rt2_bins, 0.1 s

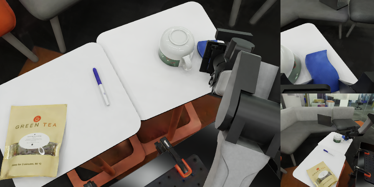R 351 -424 22, 60 -53 -60, -67 -75 -1, 60. Camera 150 -1 750, 31 -20 -93, -53 -85 1

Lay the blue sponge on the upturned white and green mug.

0 128 127 144 128 128 128 66
